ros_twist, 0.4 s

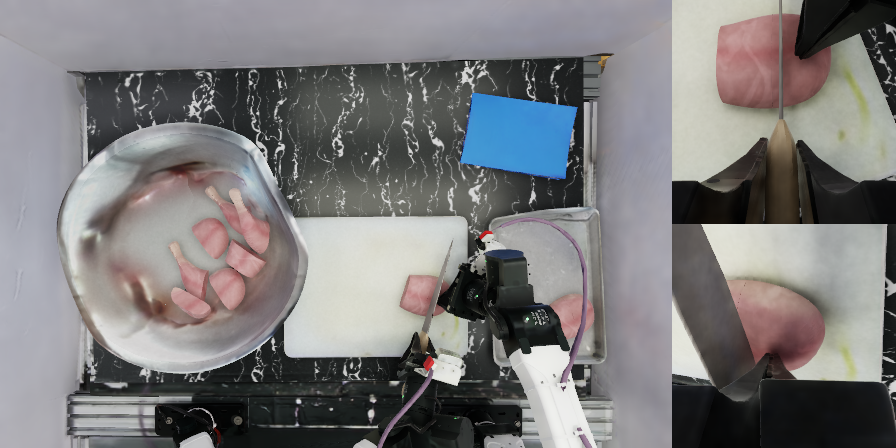R 285 -218 56, 8 29 -95, -30 -91 -30, 0. L 202 -171 71, 80 -25 -55, -29 -96 2, 20. Camera 455 0 852, -2 1 -100, 0 -100 -1

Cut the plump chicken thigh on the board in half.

right_twist: {linear: {x: 0.000, y: 0.000, z: -0.001}, angular: {x: 0.00, y: 0.00, z: 0.00}}
right_gripper: {position: 0.000}
left_twist: {linear: {x: 0.015, y: -0.003, z: -0.018}, angular: {x: 0.00, y: -0.01, z: 0.00}}
left_gripper: {position: 0.000}
